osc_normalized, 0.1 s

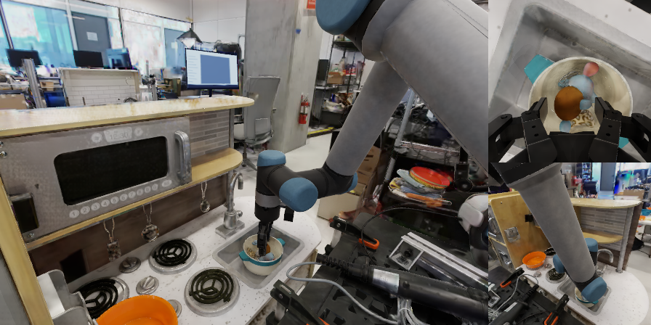R 574 -110 65, 0 -1 -100, -45 89 -1, 58. Camera 234 393 572, 61 -70 -37, -74 -67 5

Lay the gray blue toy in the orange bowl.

[-0.002, -0.002, -0.007, 0.000, 0.000, 0.000, -0.36]
